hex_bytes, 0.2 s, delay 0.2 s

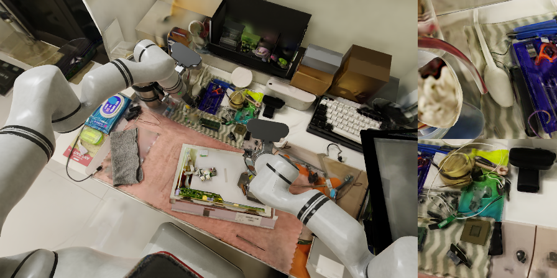R 156 703 244, 9 89 46, 98 0 -20, 26. L -68 704 430, 18 96 23, 79 0 -62, 20. Camera 752, 0 92 38, 100 0 0

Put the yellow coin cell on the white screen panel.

7BC7D07C38267FF7BFFFF7C98927F47F67FE85CFFF
